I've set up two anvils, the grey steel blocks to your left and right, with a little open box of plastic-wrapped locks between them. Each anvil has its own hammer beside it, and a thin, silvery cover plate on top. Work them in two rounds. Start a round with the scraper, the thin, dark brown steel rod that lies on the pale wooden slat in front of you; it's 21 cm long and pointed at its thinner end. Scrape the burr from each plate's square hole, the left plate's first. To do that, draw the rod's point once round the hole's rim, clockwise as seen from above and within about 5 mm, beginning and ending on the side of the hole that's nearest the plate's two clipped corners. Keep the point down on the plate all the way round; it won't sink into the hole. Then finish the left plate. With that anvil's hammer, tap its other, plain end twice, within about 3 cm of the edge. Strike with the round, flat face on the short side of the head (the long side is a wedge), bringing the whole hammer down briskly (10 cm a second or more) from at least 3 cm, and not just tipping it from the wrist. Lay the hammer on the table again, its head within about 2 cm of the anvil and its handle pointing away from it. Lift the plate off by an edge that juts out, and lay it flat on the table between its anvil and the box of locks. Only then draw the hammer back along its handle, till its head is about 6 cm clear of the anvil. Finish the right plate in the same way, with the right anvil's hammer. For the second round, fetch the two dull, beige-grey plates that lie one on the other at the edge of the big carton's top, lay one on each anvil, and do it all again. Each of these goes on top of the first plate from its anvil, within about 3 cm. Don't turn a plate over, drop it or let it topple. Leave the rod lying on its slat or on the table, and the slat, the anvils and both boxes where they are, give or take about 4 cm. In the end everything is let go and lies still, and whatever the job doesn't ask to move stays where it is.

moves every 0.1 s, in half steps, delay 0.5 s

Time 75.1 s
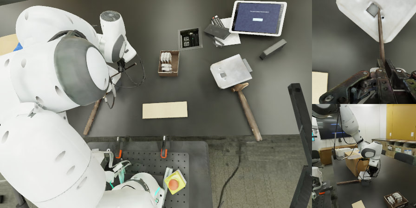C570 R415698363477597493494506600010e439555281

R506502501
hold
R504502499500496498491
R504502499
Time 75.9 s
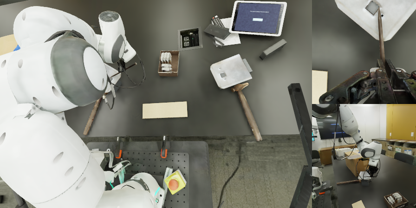C570 R415698363478597494494505600010e439555280

R506502500502494499491
R506502500502494499491
R506502500502492499491
R506502500500492498491
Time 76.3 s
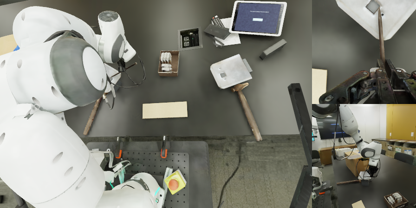C570 R416698363480598494492504600010e439555280

R506502500500492498491
R504502499500494498491
R502502499500494500491
R502502499500494500491
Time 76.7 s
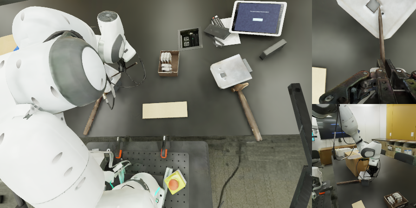C570 R416698363481598495491504599010e438554280

hold
R502500500502496499491
hold
R502500500502496499491
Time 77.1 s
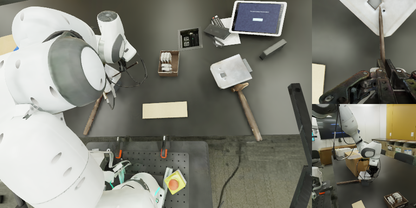C570 R417698363482598495488503599010e438554280

hold
hold
hold
hold
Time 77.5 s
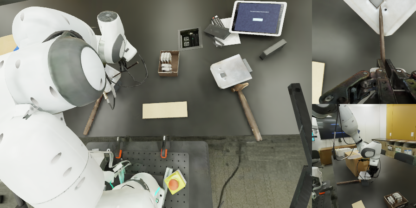C570 R417698363482598495486503599010e438554280

hold
R502500499500498498491
hold
R502500500500496498491
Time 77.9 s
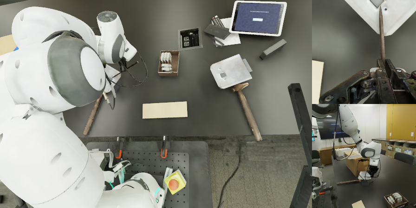C570 R418698363483598495484502599010e438554280

R502500500
R504500501500496498491
hold
R504500501500496498491
R502500500502494499491
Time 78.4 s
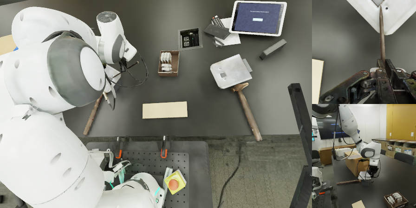C570 R418698363483599495483502599010e438554280

R501500502
R501500502
R502500500500496498491
hold
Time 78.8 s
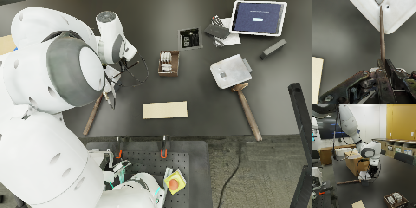C570 R419698363484599495482502598010e438554280

R502500500500494498491
hold
hold
R498500501502496499491
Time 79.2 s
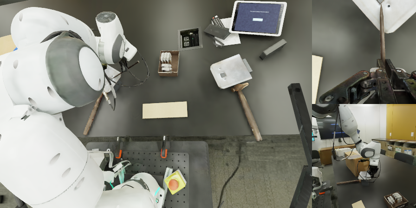C570 R419698363485599496479501598010e438554280

hold
R496500499500496498491
R496500499
R496502499500496498491
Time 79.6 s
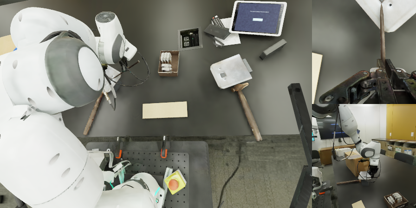C570 R419698363486599496477501597010e438554280

R494502499
R494502499
R494502499500496498491
R494502499
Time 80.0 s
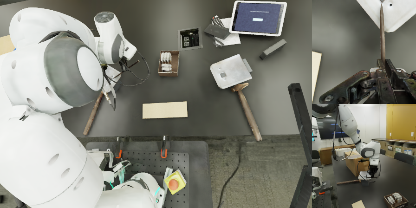C570 R419698364487599496476500597010e437554280

R494502499
R494502499500496500491
R496502499
R496500501502496499491
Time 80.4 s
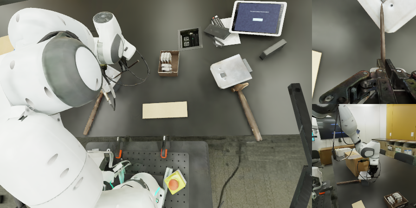C570 R419698363488599496474500597010e437554280

R496500501
R496500501
R496500499500498498491
R496500499
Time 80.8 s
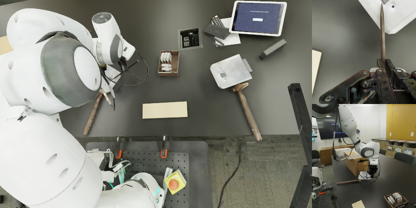C570 R418698363489599496472500596010e436554279

R496500499500498498491
hold
R498500500500498498491
hold
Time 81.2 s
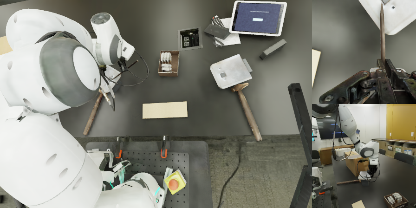C570 R417698363489599497471500596010e436554279

R498500500500498498491
hold
R499500498500498498491
R499500498
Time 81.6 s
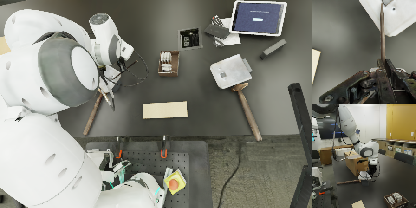C570 R417698363490599497469500595010e435554279

R497502497500496498491
R497502497
hold
R498500500
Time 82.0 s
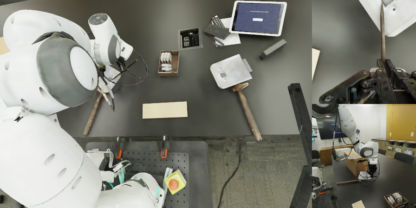C570 R417698363491600498468499595010e435554279

R498500500500498498491
hold
R498500500500496498491
hold
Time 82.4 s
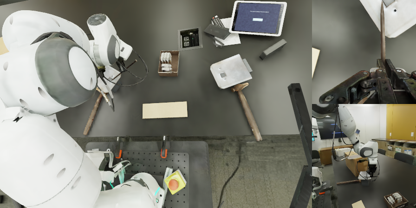C570 R416698363491600498467499594010e435554279

hold
hold
hold
R500462498
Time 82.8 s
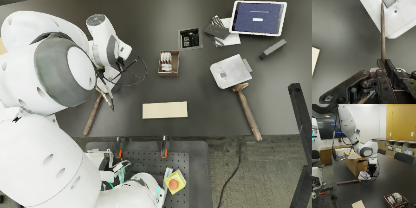C570 R416698363492600498466499594010e434554279

R502424499498496500491
R507398496498482500491
R515384491496468499491
R531390483494456499491
R547404477494450499491
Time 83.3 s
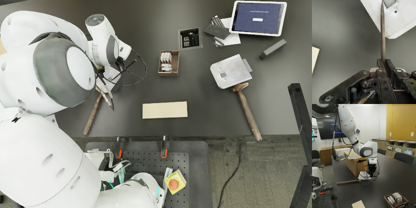C570 R416697363493600498464499593010e434552277

R565424473494446500491
R578438470495446503491
R587450468495446505491
R589456467496446507491
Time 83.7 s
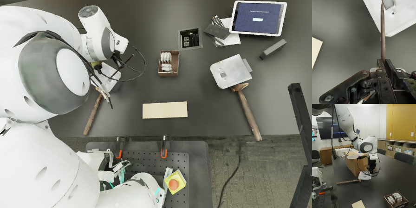C570 R417683363495600497450500586010e436547273

R588462469498446508491
R586464470498446508491
R587470473498448508491
R587474475499448510491
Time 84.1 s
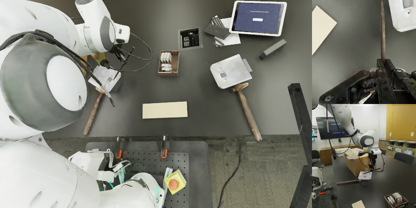C570 R429676360496600495428501570010e441542267

R588478479499448510491
R589480484499450510491
R588484487502450509491
R587486491502452509491
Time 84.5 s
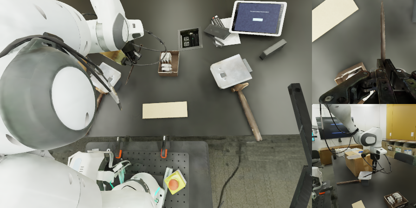C570 R442673356496600494414500551010e445539264

R588488496502452509491
R589490500502452509491
R589492506502452507491
R590496513502452507491
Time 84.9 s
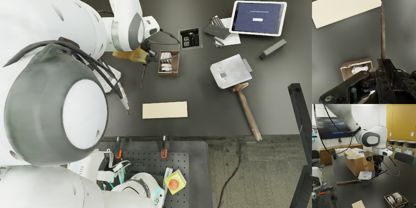C570 R456673354495600493404497527010e450538263

R590502519501452504491
R593506526501452504491
R593512532499452504491
R594516534499452504491
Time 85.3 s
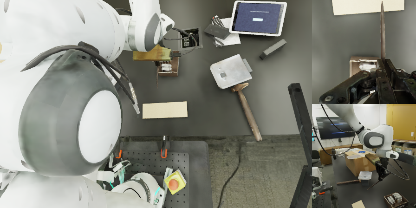C570 R471673351494600493400494503010e455538262

R596520537498452501491
R596524537498452500491
R595528539496452499491
R593530538495452497491
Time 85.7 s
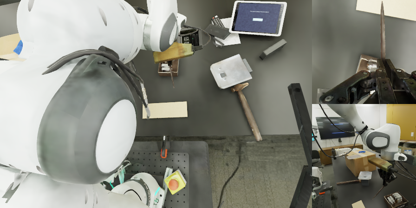C570 R484673351495600493402494479010e459539263

R593534538493450494491
R591540538493450494491
R586546536492448492491
R579550537490448489491
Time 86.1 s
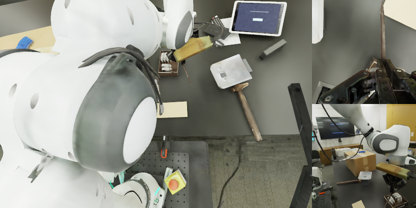C570 R500677353500600492412496453010e465544267

R563554535491448485491
R549554535493454486491
R535544534499464489491
R525538531500476494491
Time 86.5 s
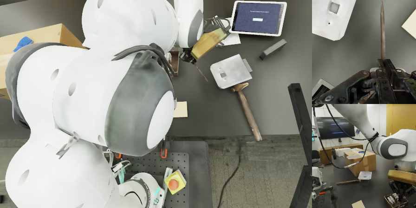C570 R510682355507599489425498434010e468549271

R521530530501484496491
R519526530503490497491
R520524528503492497491
R518518527503494497491
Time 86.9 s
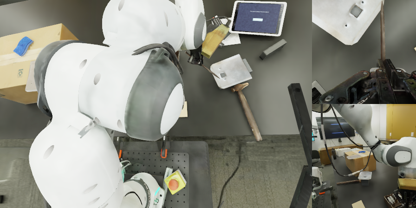C570 R517690355517598486443498418010e471554276

R518516527
R516518527
R516520527
R516518527
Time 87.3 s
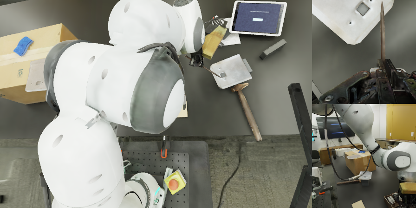C570 R517694356519597486449498414010e471557278

R516514527
R516508527
R516504527
R516502525
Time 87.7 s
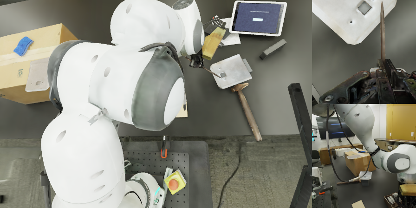C570 R517697356520597486450498414010e471558279

R515502522
R511504515
R504504507
hold
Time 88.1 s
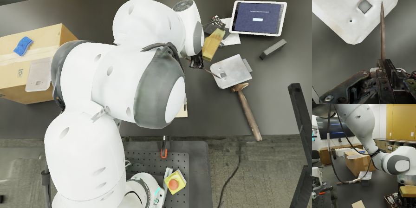C570 R518698357520597487450499414010e471560280

hold
hold
hold
hold
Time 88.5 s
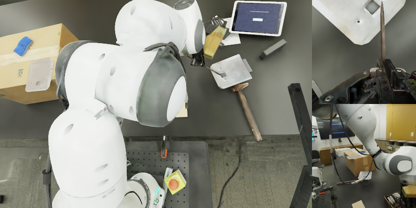C570 R520698359521597488450500413010e472561281

hold
hold
hold
hold
hold
hold
hold
R497498497
R497498497
R496498499
R496498499
R497498497
R497498497
R497498497
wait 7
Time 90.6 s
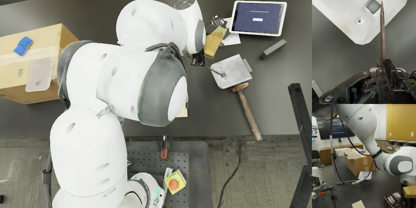C570 R520698359520597488450500413010e472561281

R500500500501500502491
R500500502
hold
R502500500501500502491
R500502502503498505491
hold
R500502500503500505491
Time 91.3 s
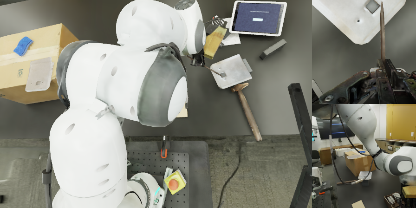C570 R519698359519597488450500414010e472561280

hold
R498500500503500505491
hold
R498500500503498505491
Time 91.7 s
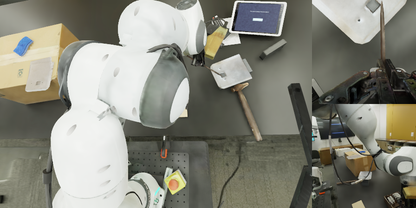C570 R519698359518598489450500413010e473561280

hold
R500500500501500504491
R500500500501500504491
hold
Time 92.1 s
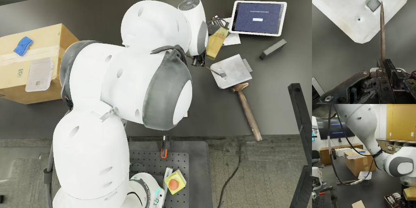C570 R519698359516598491450500413010e474560279

hold
hold
hold
hold
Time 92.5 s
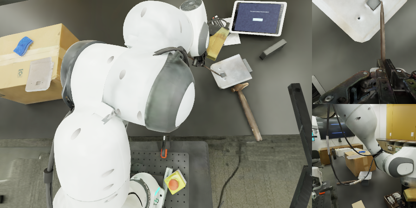C570 R519698359514599492451500413010e475560279

hold
R502500500501500502491
hold
hold
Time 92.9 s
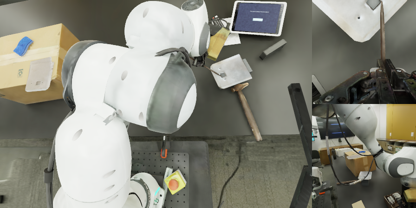C570 R519698359513599492451499413010e476560279

R500500500503500503491
hold
R498500501503498505491
hold
R499500498503498505491
R500500498
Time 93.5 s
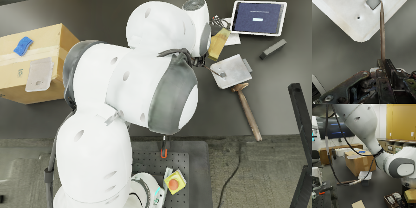C570 R519698359512599493451499413010e476560278

R499502498503500505491
hold
hold
R496502499503498503491
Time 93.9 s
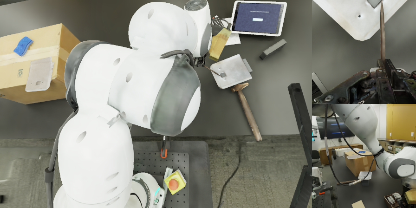C570 R519698359510599494451499413010e477560278

R494502499
R494504500501498504491
R493504502501496504491
R493504502
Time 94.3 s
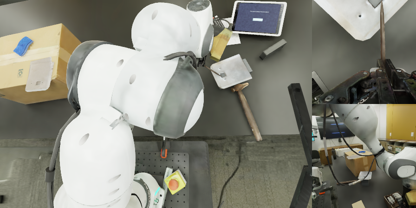C570 R520698359508600495451499413010e478560277

R495504503
R495504503501496502491
R495504505
R495504505
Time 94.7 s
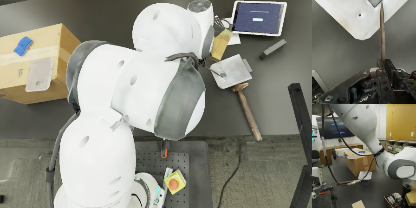C570 R519698359507600496453500412010e479559276

R497504503501496502491
R497502503
R499502504
R499502504501496502491
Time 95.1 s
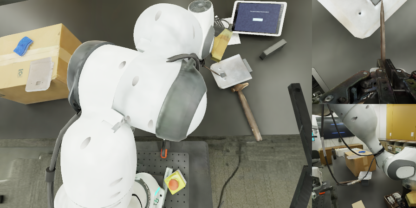C570 R518698359506600496454500411010e479559276

R499502504
R499502504
R501502502501496502491
R499502504
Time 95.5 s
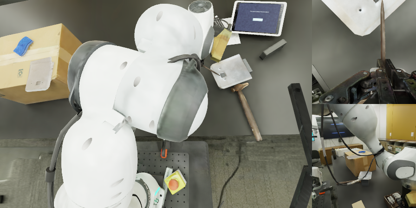C570 R518698359505600497455499411010e479559276

R499502504
R499504504501496502491
R499504504
R499504504501496502491
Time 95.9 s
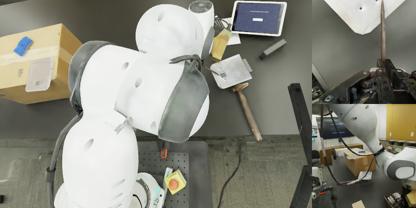C570 R517698360504600497457499410010e480559276

R499504504
R499504504501496502491
R499504504
R499504504501496502491
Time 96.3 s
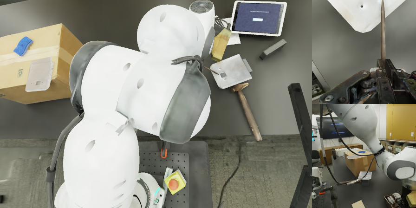C570 R517698360503600498459499409010e480559275

R499504504
R500504502501496502491
R500504502
R500504502501496502491
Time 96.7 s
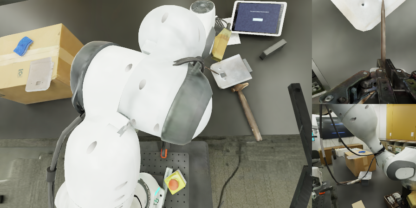C570 R517698360502600499460499408010e481559275

R501504502501494502491
R501504502
R504504501
R504502501
